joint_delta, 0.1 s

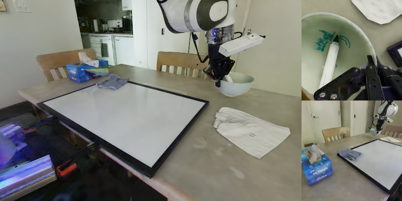R joints -30 41 5 -96 -7 150 -79, 665 -329 94, 20 -13 -97, -80 55 -24, 6. Camera 38 -447 304, 72 53 -44, 59 -81 0

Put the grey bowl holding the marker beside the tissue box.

R495458508452497493480494
